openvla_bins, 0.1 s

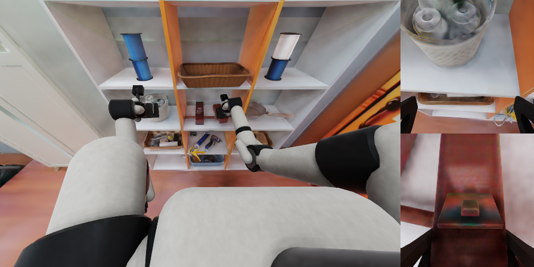R 153 -136 793, -12 3 99, 98 -14 12, 62. L -271 -118 592, -5 -18 98, 100 -4 4, 89. Base. Camera -54, 0 -70 -72

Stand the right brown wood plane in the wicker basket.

128 125 123 129 128 128 112 128 128 128 128 128 128 254 128 128 128
